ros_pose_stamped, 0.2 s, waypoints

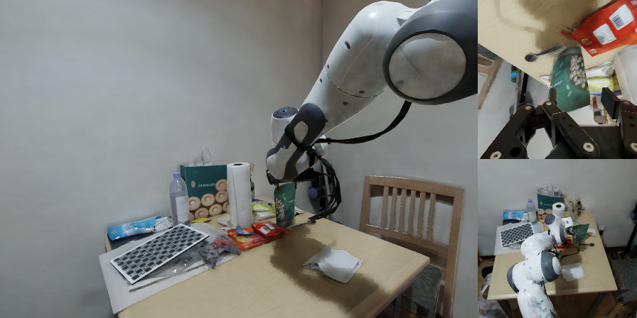R 769 -172 227, 41 -44 -80, 66 75 -7, 61. Camera 170 464 474, 81 -57 -15, -58 -81 -5
pose: {position: {x: 0.7693, y: -0.1723, z: 0.2272}, orientation: {x: 0.326, y: 0.890, z: -0.145, w: 0.285}}
gripper: {position: 0.0607}

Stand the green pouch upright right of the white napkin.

pose: {position: {x: 0.8313, y: -0.1874, z: 0.2255}, orientation: {x: 0.421, y: 0.823, z: -0.185, w: 0.334}}
gripper: {position: 0.0600}
